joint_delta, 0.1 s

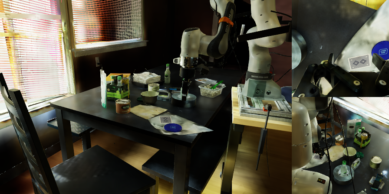R joints 23 13 13 -146 -14 160 44, 363 280 117, 3 0 -100, -10 100 0, 88. Camera 200 1341 478, 32 -89 -32, -94 -34 0

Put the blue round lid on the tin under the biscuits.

R542585488568469506557501
